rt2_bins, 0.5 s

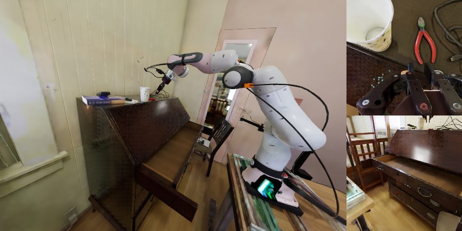R 817 -185 329, 46 16 -87, 34 -94 0, 24. Camera 348 584 438, 32 -89 -32, -91 -39 16

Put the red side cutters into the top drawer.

0 128 128 128 128 128 128 185
